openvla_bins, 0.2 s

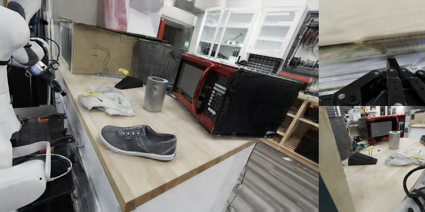R -601 -75 965, 40 71 59, 47 40 -79, 2. Camera 311, 19 -91 -37

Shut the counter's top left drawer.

120 122 114 129 128 127 72
